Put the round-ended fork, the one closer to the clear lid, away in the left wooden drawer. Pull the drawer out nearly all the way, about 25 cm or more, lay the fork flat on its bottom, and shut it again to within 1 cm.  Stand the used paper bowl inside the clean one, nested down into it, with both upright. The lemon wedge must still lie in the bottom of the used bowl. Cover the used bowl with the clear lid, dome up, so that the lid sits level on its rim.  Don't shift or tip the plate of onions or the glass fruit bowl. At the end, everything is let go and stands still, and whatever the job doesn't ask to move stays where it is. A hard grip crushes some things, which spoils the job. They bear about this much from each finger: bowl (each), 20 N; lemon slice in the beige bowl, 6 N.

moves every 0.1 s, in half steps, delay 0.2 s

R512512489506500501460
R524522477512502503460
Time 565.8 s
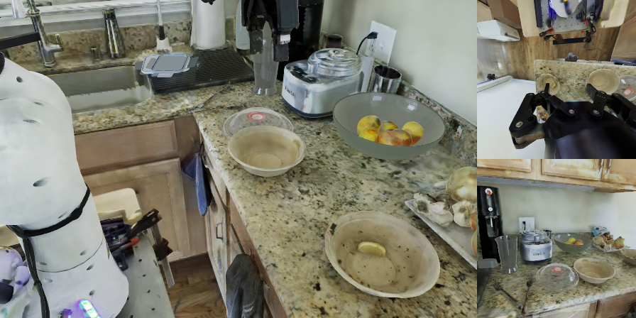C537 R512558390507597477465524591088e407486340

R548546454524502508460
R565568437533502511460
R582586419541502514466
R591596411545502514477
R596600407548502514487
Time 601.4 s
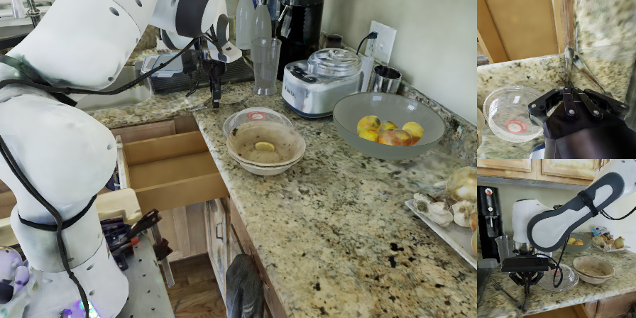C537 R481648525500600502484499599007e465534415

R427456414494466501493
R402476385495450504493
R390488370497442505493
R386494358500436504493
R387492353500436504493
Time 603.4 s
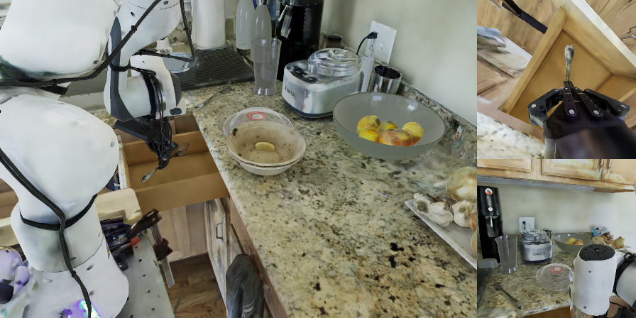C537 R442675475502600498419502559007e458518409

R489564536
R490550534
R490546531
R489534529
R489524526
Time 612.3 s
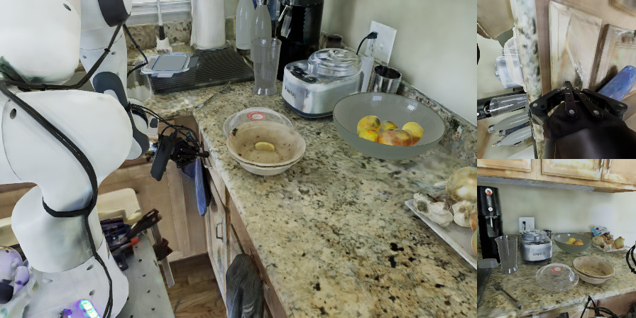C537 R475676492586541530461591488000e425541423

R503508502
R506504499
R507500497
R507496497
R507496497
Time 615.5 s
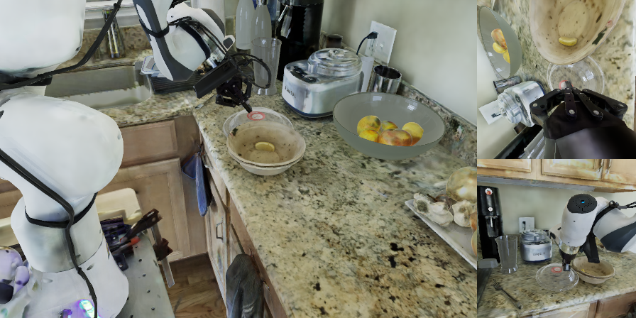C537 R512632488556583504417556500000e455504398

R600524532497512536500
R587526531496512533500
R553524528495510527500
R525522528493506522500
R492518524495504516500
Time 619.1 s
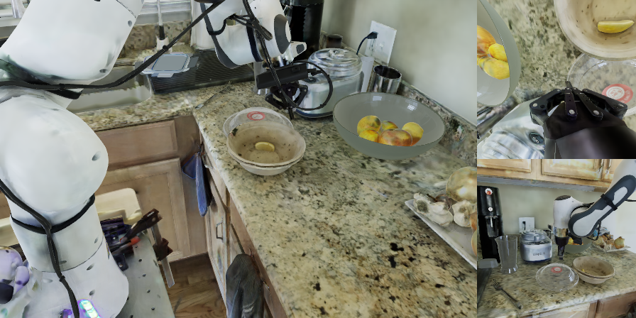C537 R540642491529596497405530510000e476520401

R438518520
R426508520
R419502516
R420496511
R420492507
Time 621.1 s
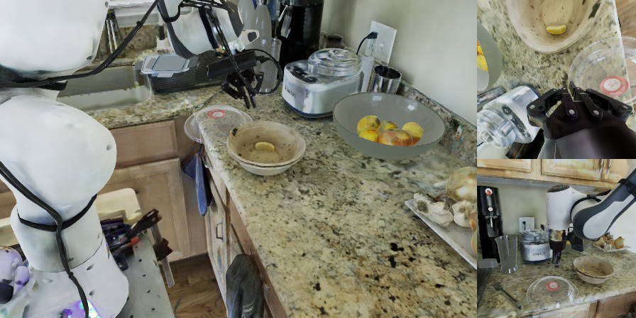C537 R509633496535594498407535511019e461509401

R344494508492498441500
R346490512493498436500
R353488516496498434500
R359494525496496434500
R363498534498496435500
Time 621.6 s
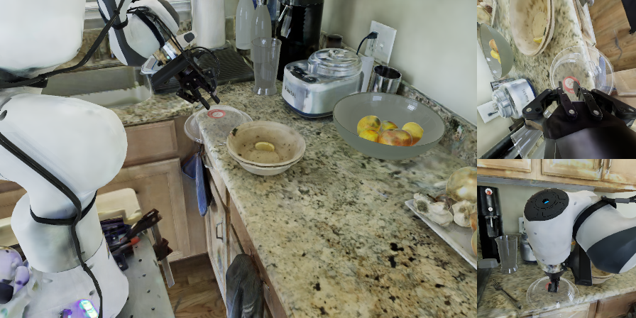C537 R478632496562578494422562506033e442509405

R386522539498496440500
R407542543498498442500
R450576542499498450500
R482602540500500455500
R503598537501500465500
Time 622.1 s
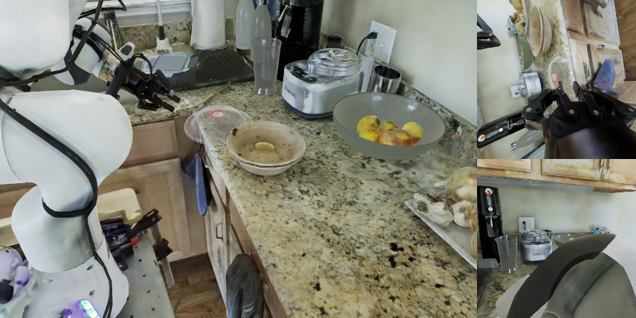C537 R452634495585552494448586502033e423520413

R511582535501500472500
R506548532502500482500
R500518531503500488500
R495500527503500492500
R494494525503498492500
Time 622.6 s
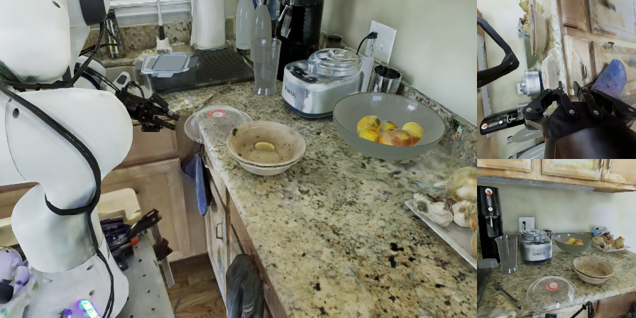C537 R452649497593537493463593501033e415539421

R493494519501498494500
R495498516500498493500
R494502513499498494500
R496504510
R499504506
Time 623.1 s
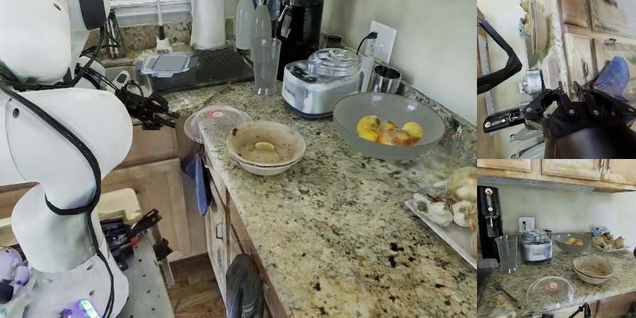C537 R452648499593536493465593502033e415541421

R501502503
hold
hold
R502496501
hold
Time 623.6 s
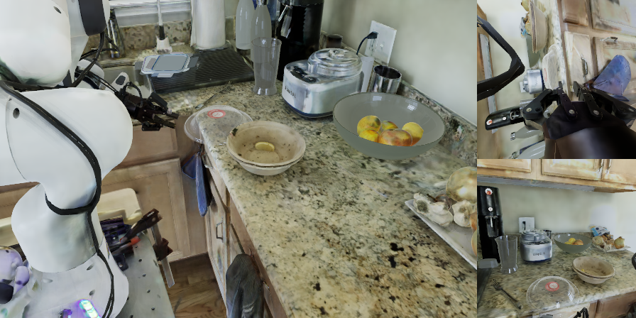C537 R451649500594534494466594502033e414543422

hold
hold
hold
hold
hold
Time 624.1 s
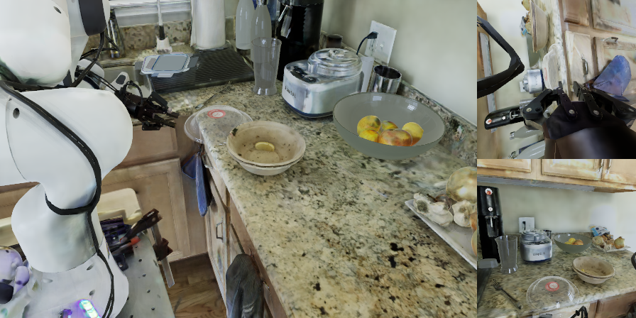C537 R452649500594534494466594501033e414543422

R517504496
R530508497
R545512495
R554518496
R553518498
R547516496
R530514497
R513510499502496504500
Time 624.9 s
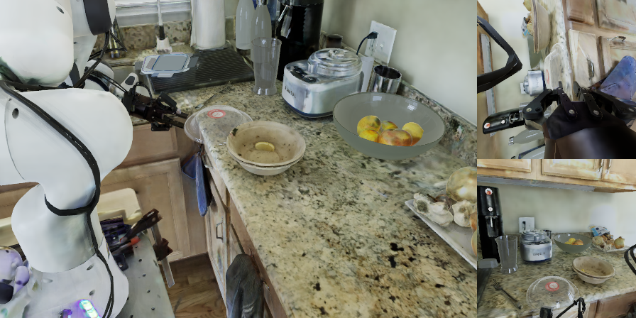C537 R460650500594532492468595501033e416543422

R503508499502496504500
R498506499502496504500
R498506499502496504468
R498506499502496504468
R499504497502498504472
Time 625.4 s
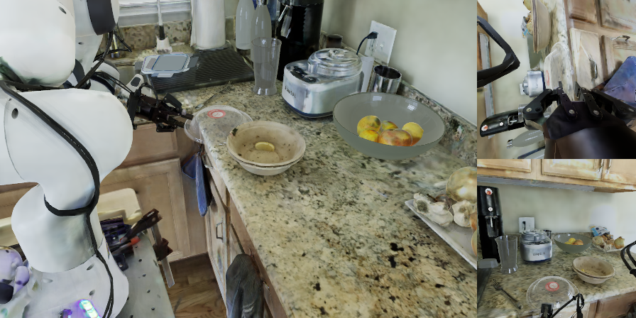C537 R463650500594532492468595501031e418543423

R499500497503498502482
R499502497503500502487
R499504497503500502487
R501506498503502502487
R500506500
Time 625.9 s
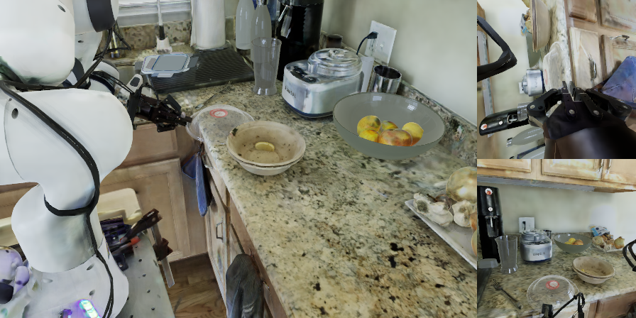C537 R462650500594533494467594500013e418542422

R500506500
R500506500
R500506500
R498484499499500487490
R497462501497500475490
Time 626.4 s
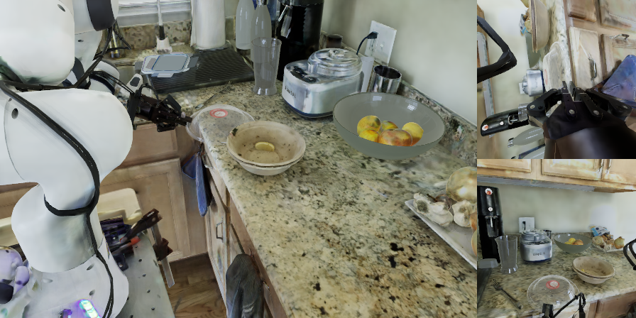C537 R462650500594534494467594502013e418541422

R496424500496502457490
R492394502495502445490
R487370506496502450488
R485358509497504460490
R503368492496508472491
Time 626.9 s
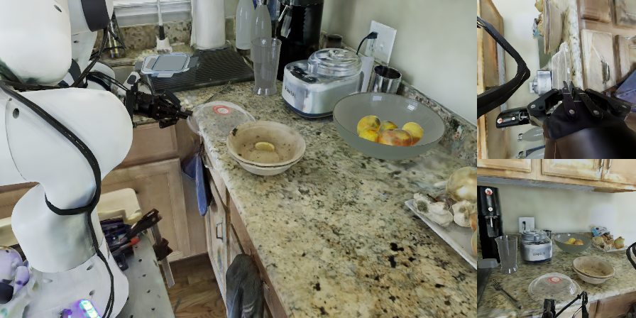C537 R464641498598519493481598501010e415542422

R520378475496512481491
R549412441493516489491
R569442409491520492491
R582466384492524495491
R589478374495524497491
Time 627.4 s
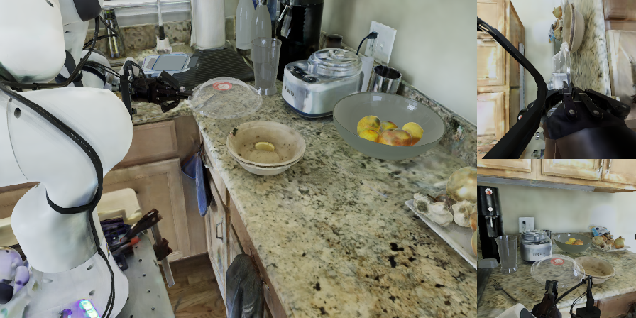C537 R467625496599507488494600503009e414537420

R588482371498524496491
R584484373500522500491
R579484382500520500491
R575484389502520501491
R555482412502516501491
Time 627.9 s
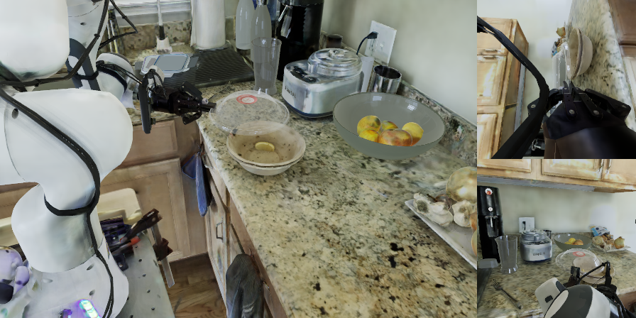C537 R486624474596504474496600500009e421528418

R540482433502514501491
R517482461502508501491
R502480482
R494480494
R491482499
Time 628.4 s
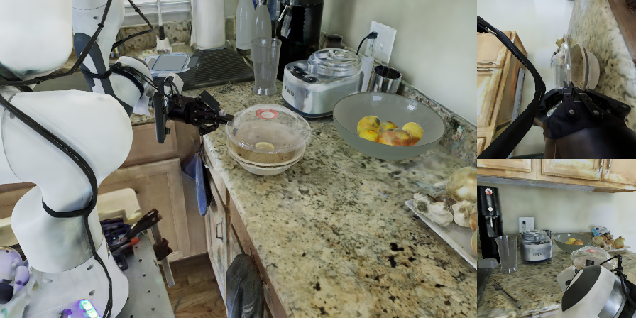C537 R497625460594505466495600501009e427523416

R492482502
R492482502
R492484502
R494486501
R494490501
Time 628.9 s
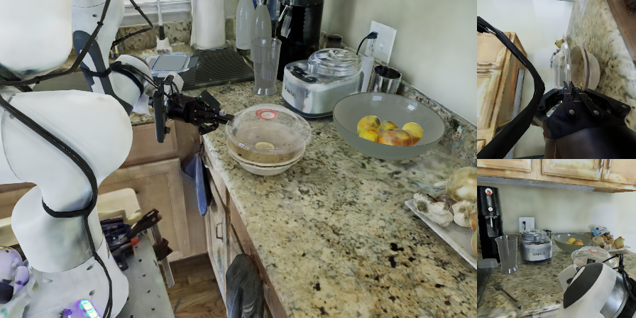C537 R496624459594506465494600502009e427521415

R496492500
R498494499
R501496498
hold
hold
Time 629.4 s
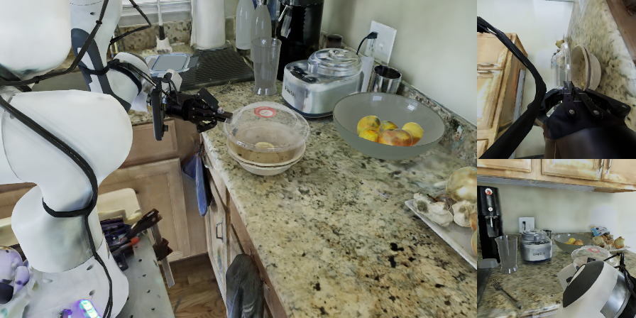C537 R495622460594506465494600502009e427521415

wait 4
R499512502499500502491
R500524500500500504491
R502534501500500507491
R501542503502500508491
R501546506504498509491
R503546507505500510491
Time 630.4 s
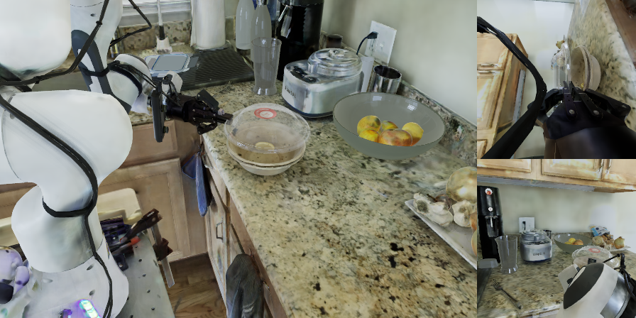C537 R496624459593505465495600501009e427521415

R503538507506500509491
R505528508506500509491
R505522508507500507491
R505520508506502506491
R506518506506502506491
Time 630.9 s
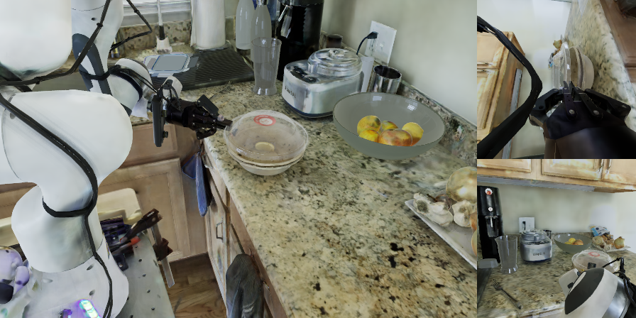C537 R495628458594508466492600500009e427523416

R506518506506502506491
R506516506507502504491
R502512504
R498508503
R496504502
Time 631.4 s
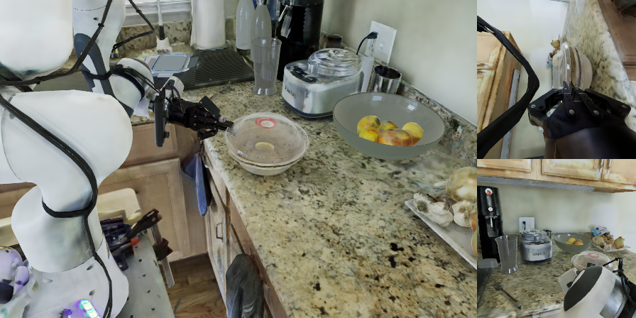C537 R496629459593510465490599502009e427523416

R497502501
hold
hold
hold
hold
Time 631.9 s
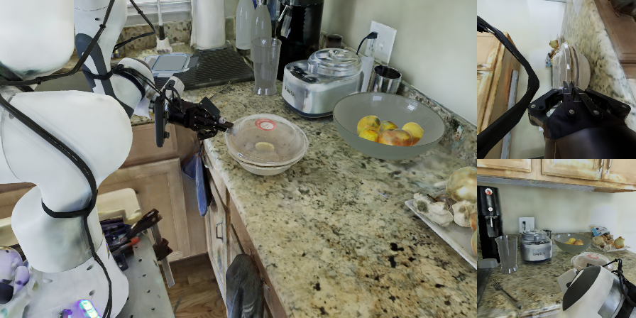C537 R496630459593512465489599504009e428523416

R500494500498500499514
R500492500498500499507
R500492500498500499507
R500492500
R483492504
R468492510
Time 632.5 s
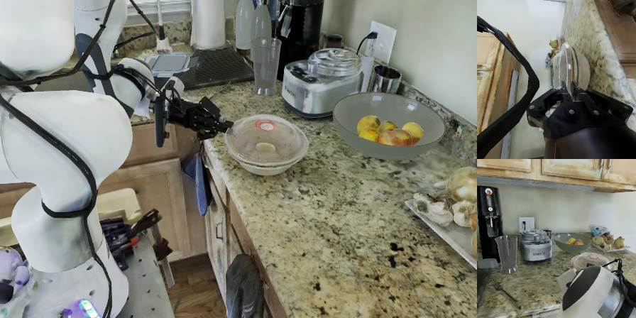C537 R496630459593512465489599504016e428523416

R446488518499500502500
R431482523
R424446528503500511540
R418412529504500519540
R429378524507498530540
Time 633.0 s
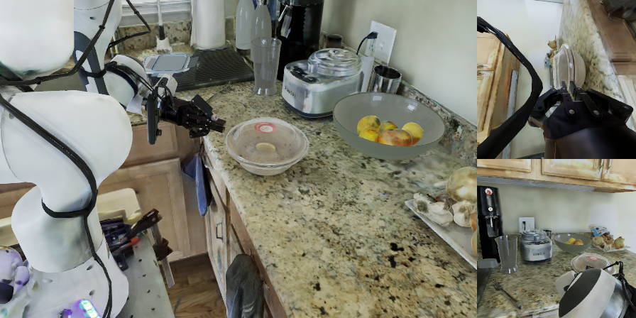C537 R489630462593514465487599506018e427522415

R442354518509498539540
R460368503507498535540
R475398491504496531539
R490446482499496521529
R497484479497494512520
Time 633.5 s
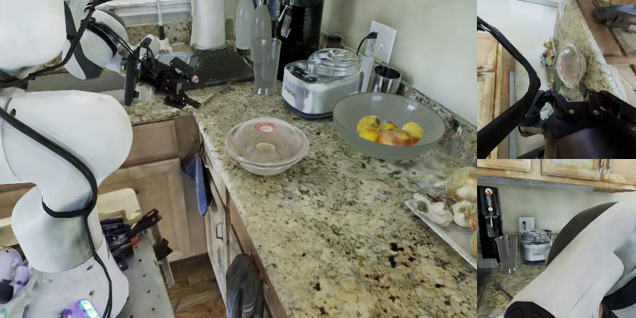C537 R477610469589531466472595514064e427509406

R500506481495494508510
R500512486494494506500
R500508488494494506500
R498504492497496505500
R499500494497496505500
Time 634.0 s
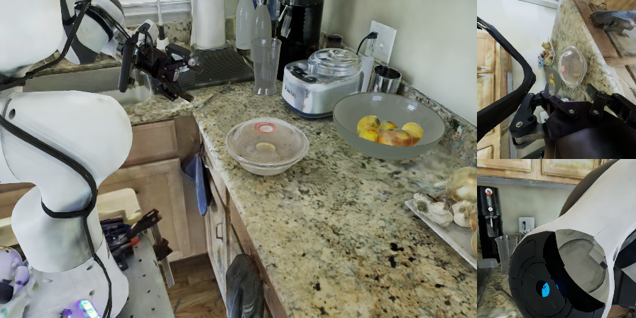C537 R476605468587536466467593515088e428503400

R500496496
R499494497
R501496498
hold
hold
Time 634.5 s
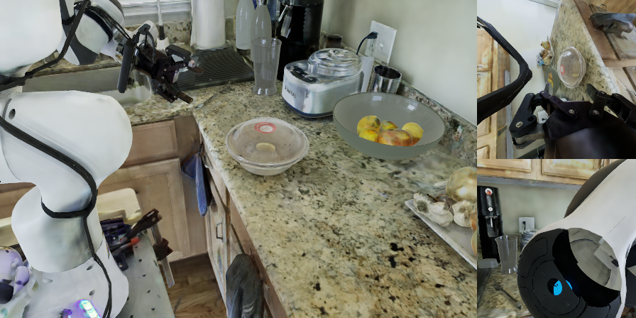C537 R476606467587537467465593513088e429502400

hold
hold
hold
hold
hold
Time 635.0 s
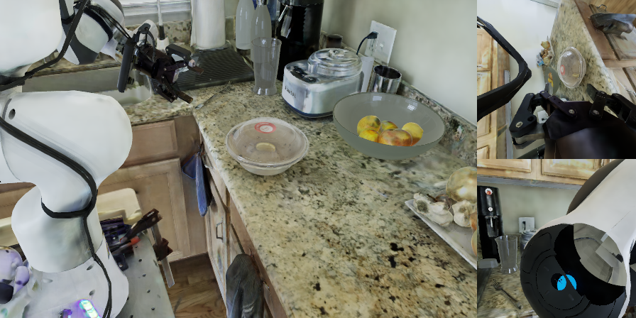C537 R476606467587538467465593512088e429502399

hold
hold
hold
hold
hold
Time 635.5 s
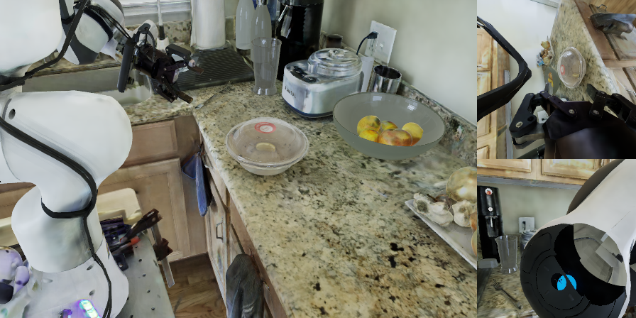C537 R476606467587538467465593512088e429502399

hold
hold
hold
hold
hold
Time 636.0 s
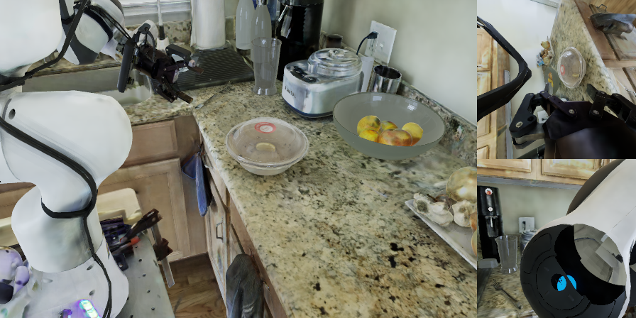C537 R476606467587538467465593512088e429502399

done
